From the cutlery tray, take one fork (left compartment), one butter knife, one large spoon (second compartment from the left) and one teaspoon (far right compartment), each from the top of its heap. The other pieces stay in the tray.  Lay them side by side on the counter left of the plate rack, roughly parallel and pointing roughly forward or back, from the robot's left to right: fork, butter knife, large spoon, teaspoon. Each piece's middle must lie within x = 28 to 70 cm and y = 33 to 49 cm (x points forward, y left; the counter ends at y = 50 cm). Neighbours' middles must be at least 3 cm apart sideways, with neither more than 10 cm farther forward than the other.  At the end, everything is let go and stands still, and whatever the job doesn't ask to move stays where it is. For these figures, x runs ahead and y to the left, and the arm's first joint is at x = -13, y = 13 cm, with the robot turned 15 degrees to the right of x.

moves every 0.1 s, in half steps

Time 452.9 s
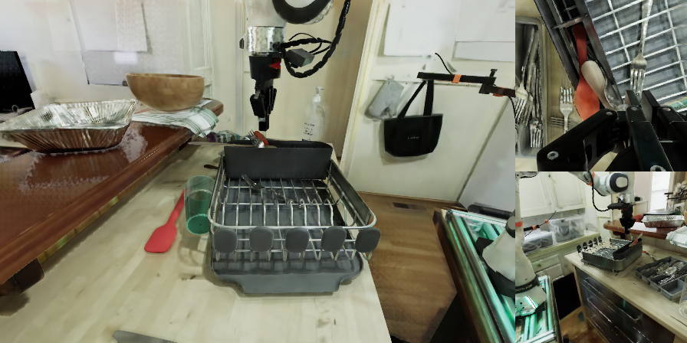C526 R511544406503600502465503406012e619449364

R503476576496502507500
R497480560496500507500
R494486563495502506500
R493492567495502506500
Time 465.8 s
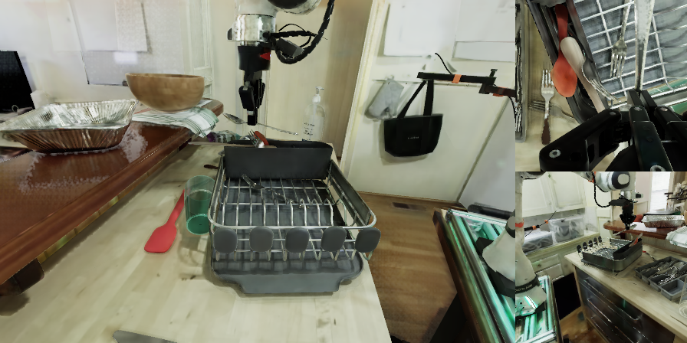C526 R502540399500600498472498404007e615451365

R490498434503500494493
R490500431504500496493
R487500423504500496493
R490500437504500496493
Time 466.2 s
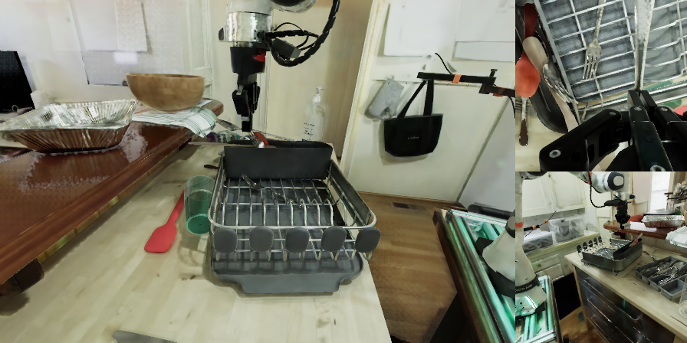C526 R499541387501600498474498403007e614451362

R488500433504500496493
R487502431504500496493
R482504424504500496493
R484504437504502496493
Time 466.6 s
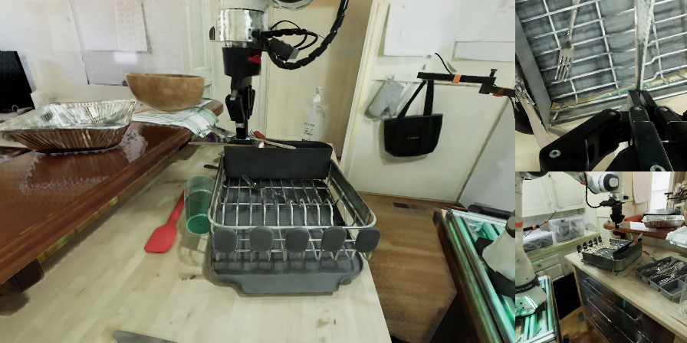C526 R497541375502600498477498403007e613451360

R481508434504502496493
R477512433503500494493
R474516425
R476514440
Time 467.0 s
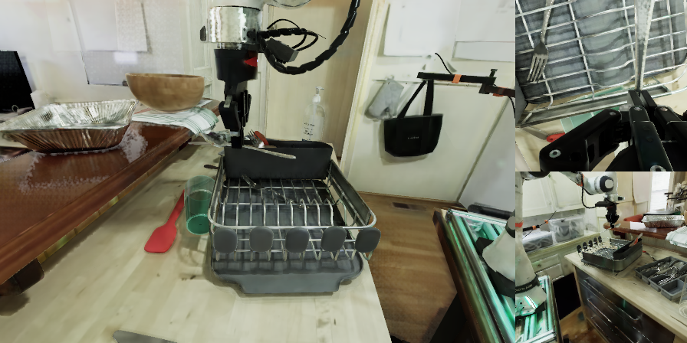C526 R496542363502600498479499402007e612451357

R470514438504502496493
R465512435503500497493
R460512425
R462512438
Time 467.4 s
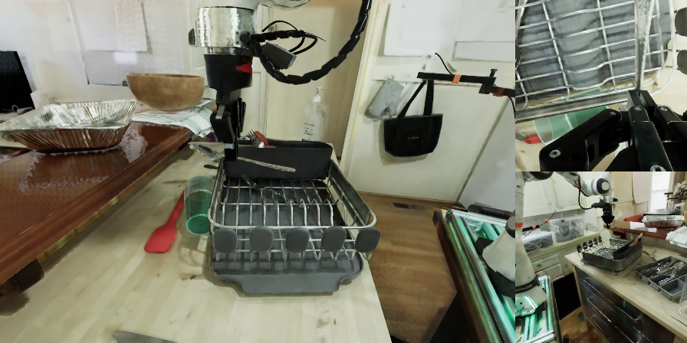C526 R494543351503600498481499402007e610453355

R460514437503502497493
R459514432501500496493
R456516424
R460514437
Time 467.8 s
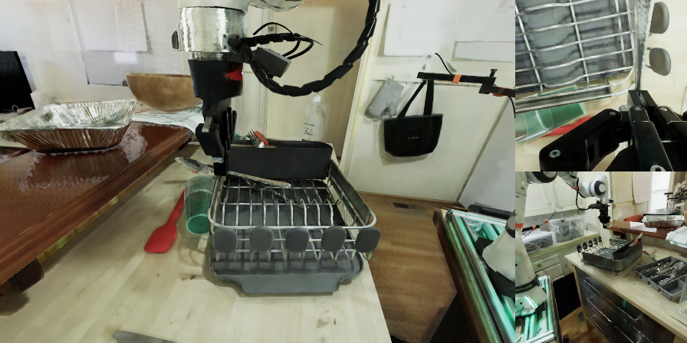C526 R490545340502600498484498401007e607455352

R462520435503502494493
R463524434503502494493
R461530427503500494493
R465526441504502496493
